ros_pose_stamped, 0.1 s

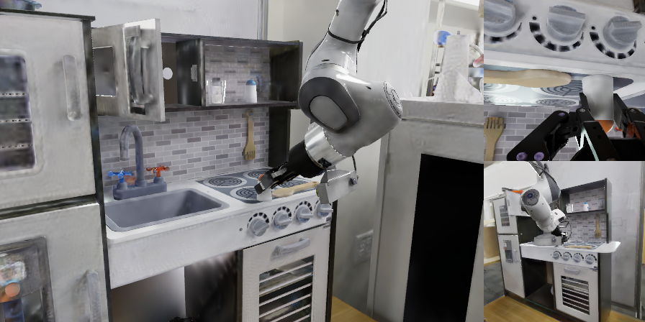R 674 -46 31, 78 22 -59, -27 96 0, 31. Camera -2 473 273, 81 -55 -21, -56 -83 0
pose: {position: {x: 0.6743, y: -0.0462, z: 0.0314}, orientation: {x: -0.120, y: 0.884, z: 0.062, w: 0.447}}
gripper: {position: 0.0311}

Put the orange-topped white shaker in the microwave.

pose: {position: {x: 0.6742, y: -0.0460, z: 0.0418}, orientation: {x: -0.120, y: 0.884, z: 0.062, w: 0.447}}
gripper: {position: 0.0000}
